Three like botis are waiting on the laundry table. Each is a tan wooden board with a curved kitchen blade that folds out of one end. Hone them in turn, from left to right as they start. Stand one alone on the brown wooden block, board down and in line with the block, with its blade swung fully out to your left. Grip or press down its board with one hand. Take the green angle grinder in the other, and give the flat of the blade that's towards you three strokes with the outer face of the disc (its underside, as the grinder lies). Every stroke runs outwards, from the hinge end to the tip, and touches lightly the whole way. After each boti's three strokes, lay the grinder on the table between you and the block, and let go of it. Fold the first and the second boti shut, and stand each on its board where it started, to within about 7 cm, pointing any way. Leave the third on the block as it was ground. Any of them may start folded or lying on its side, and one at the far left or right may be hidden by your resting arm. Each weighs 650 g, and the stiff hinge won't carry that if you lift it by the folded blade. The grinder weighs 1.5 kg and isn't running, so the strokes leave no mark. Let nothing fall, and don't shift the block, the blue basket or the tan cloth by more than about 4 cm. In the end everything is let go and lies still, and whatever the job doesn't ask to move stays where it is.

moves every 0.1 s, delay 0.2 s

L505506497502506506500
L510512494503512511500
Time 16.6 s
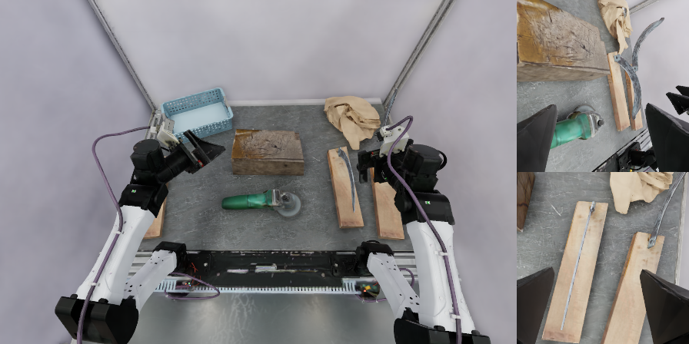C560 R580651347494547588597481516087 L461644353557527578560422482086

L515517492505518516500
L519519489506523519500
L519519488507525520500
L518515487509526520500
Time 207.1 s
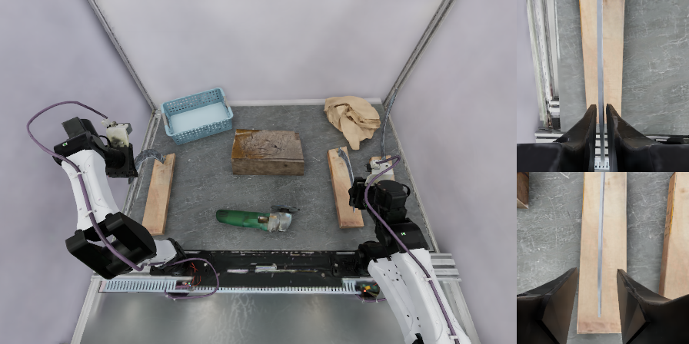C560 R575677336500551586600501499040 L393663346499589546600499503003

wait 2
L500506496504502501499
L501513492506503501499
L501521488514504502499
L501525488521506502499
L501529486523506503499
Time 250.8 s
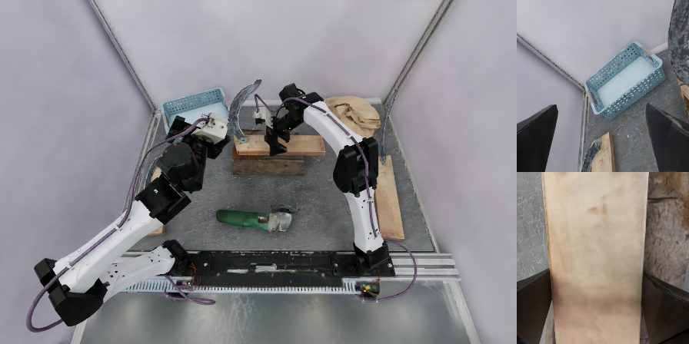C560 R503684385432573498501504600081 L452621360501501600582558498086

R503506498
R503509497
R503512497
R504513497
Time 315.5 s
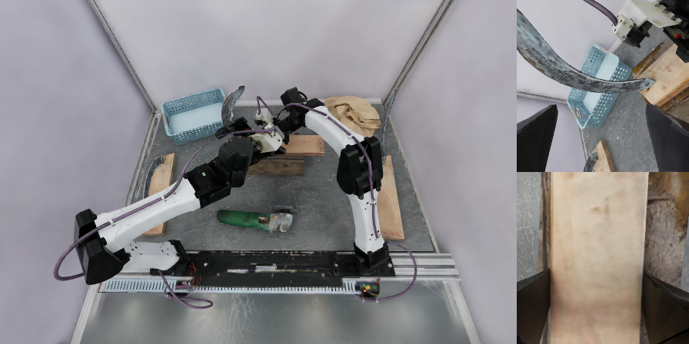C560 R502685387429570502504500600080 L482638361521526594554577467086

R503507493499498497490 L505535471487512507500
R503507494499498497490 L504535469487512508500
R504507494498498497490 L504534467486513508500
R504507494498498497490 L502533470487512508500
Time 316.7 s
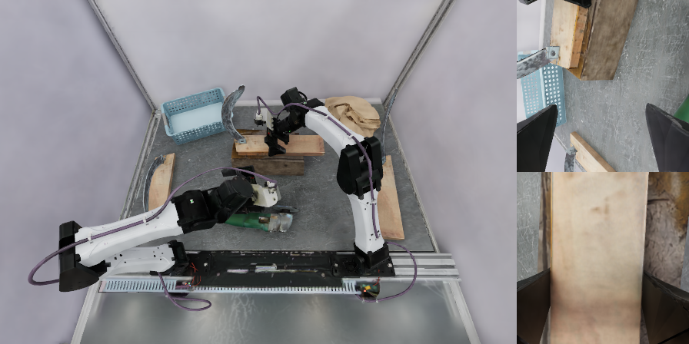C560 R502685387429570502504500600080 L483665332542562567517567428086

R504497494499498497490 L506534473488510506500
R503492493499498497490 L506539473488511507500
R503486494499498498490 L507540475488510507500
R503482494499498498490 L508540476489510507500
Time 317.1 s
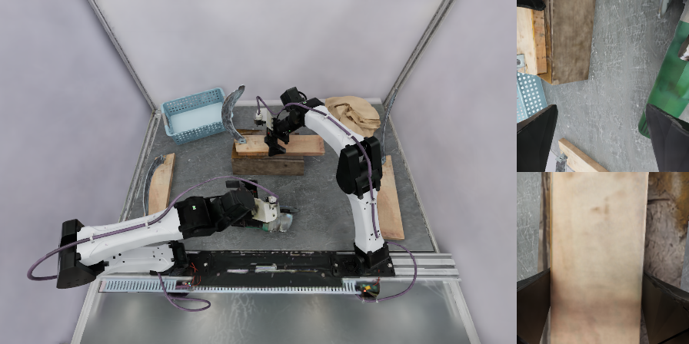C560 R502685387429571502503500600080 L484673325544569557507561421086

R503482494 L508532482491508506500
R504479494 L507527486493506504500
R503477494 L507522490494505503500
R503475495 L506522491495504503500
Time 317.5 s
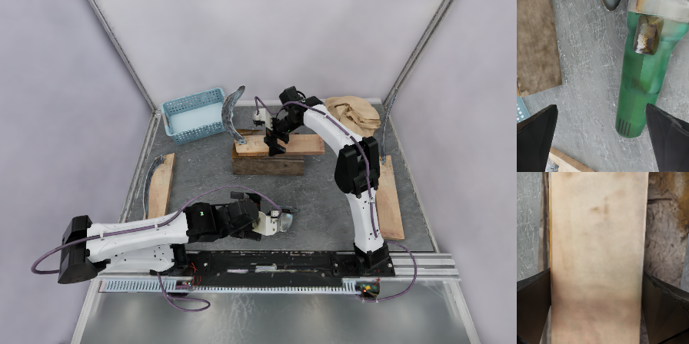C560 R502685387431573501501501600080 L484683319542577547495554416086

R503473495 L506520492496504503500
R502472495 L507517493496503502500
R502471495 L507514495497503501500
R502470496499502503490 L507513496497502500500
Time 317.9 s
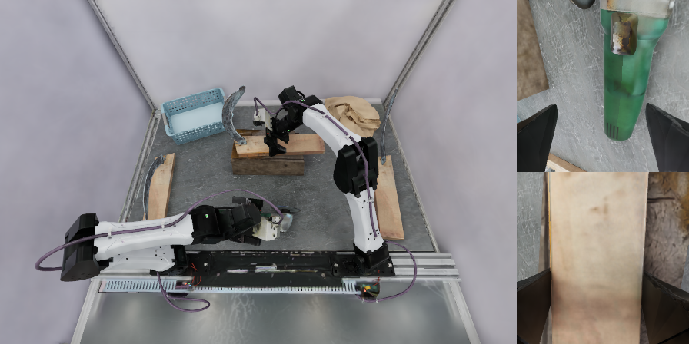C560 R503685386433574499500501600080 L484688317540581543490550414086

R501468496499502503490 L506513496497502501500
R501467497499502503490 L506512495497503501500
R500467497500503504490 L507511496498503501500
R500467497500503504490 L506509497
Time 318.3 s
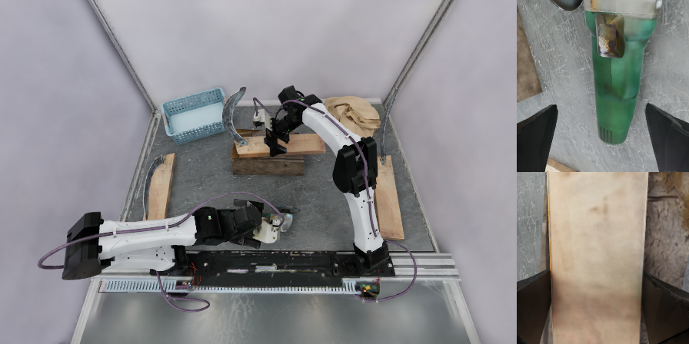C560 R503685386434575498499501600080 L484691316540582541488549413086

R500467497500503505490 L505507498
R500467497500503505490 L505505499
R500467497500503505490 L505504499
R500468497500503505490 L505504499
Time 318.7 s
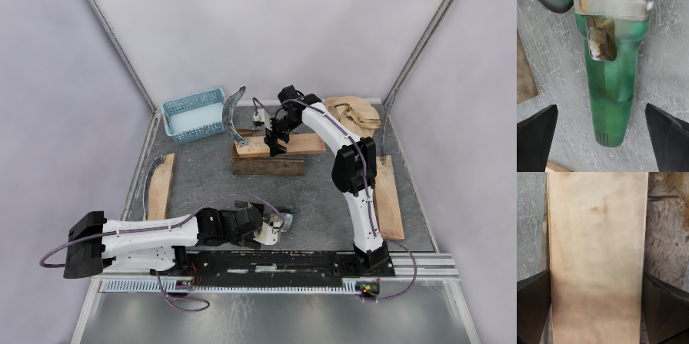C560 R503685386434575497499502600080 L484692315540583540487548413086

R498469499501503505490 L505504499
R496470502503502506490 L504503500
R494472504506501507490 L503502500
R492473507508499507490
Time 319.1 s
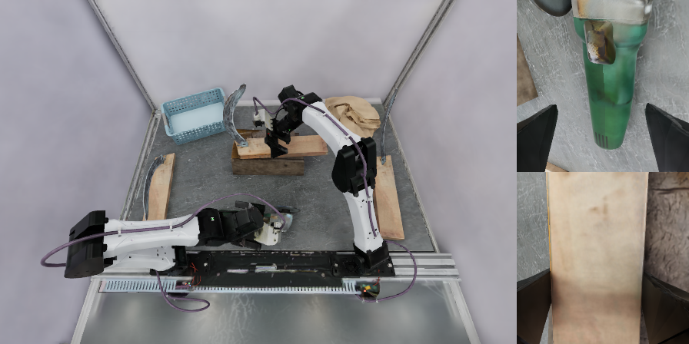C560 R505684382436577494502510599080 L485693315540583539487548413086

R491475510509498508490
R490479512510498507490
R490485512508498507490
R491490512507498506490
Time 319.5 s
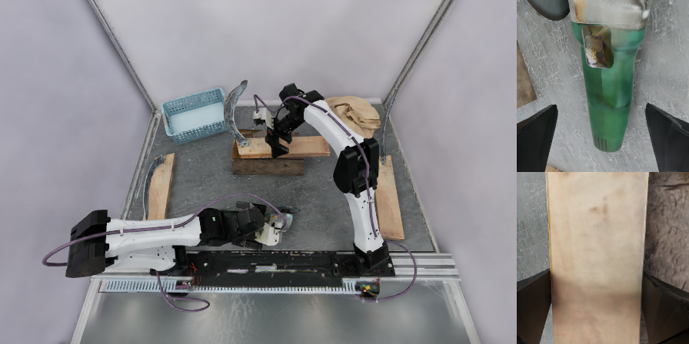C560 R505680382435576496503508600080 L485693315541583539487547413086

R491493510506498505490
R493495508504498504490
R495496505503498503490
R497498503
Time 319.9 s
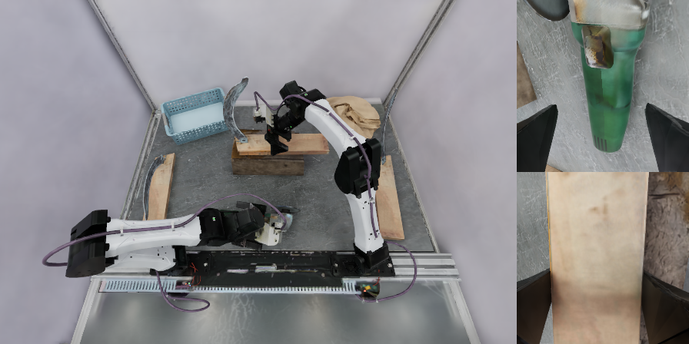C560 R504678384433574498502504600080 L485693315541583539486547413086

R498502501
R500505499
R501505499
R501505499
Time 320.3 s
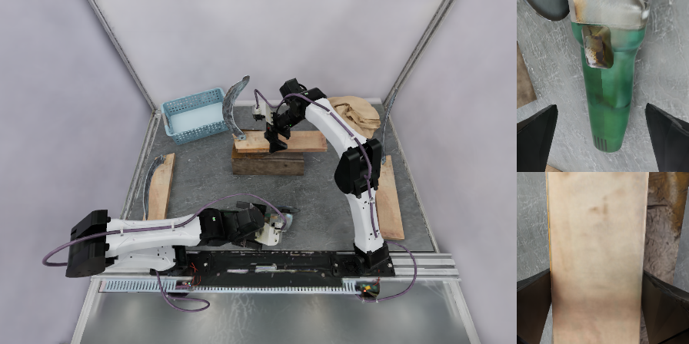C560 R503676385431573499501501600080 L485693315541583539486547413086

R501505499
R501505499
R501505499
R501505499
R501505499
R515501499498509499490
R529498499498517498490
R542496497498525498490
R550486499500530498490
R550480505504532499490
